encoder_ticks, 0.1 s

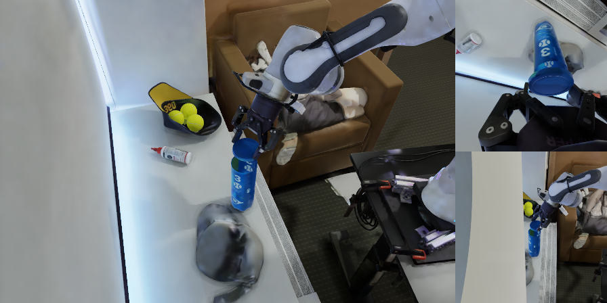R joints -25 9 10 -124 47 146 -89, 621 -113 247, 44 32 -84, -57 82 1, 77. Camera 748 521 973, -8 -65 -75, -99 12 0
1759,2154,2161,636,2585,3711,1030,77

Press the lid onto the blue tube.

1760,2144,2165,627,2583,3705,1024,37
